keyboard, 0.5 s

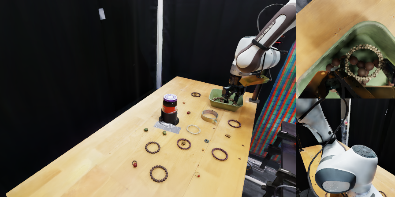R 465 446 738, -1 100 0, -96 0 -29, 65. Camera 484, 0 50 87, 100 1 0

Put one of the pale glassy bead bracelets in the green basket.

> r1 z13
